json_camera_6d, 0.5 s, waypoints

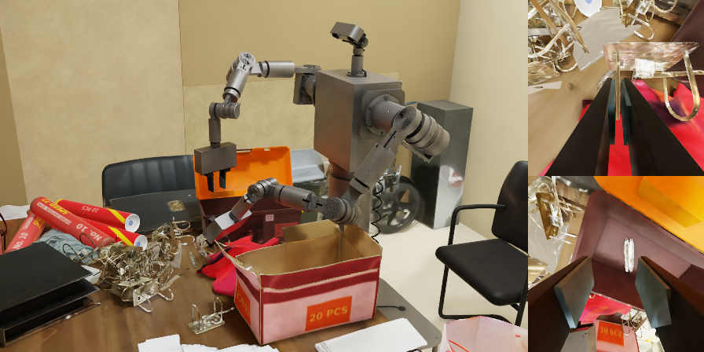R -171 37 2031, 0 94 34, 77 -22 60, 41. L -173 216 1860, -53 60 61, 58 -27 77, 5. Camera 934, 0 -94 -34
{"right": {"position": [-0.171, 0.037, 2.031], "rotation": [-0.637, -0.256, 0.727, 0.770, -0.218, 0.599], "gripper": 0.041}, "left": {"position": [-0.173, 0.216, 1.860], "rotation": [-0.625, -0.755, 0.198, 0.575, -0.275, 0.770], "gripper": 0.005}}

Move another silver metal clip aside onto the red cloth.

{"right": {"position": [-0.171, 0.037, 2.031], "rotation": [-0.637, -0.257, 0.727, 0.771, -0.216, 0.599], "gripper": 0.039}, "left": {"position": [-0.156, 0.182, 1.783], "rotation": [-0.792, -0.547, 0.271, 0.484, -0.292, 0.825], "gripper": 0.000}}
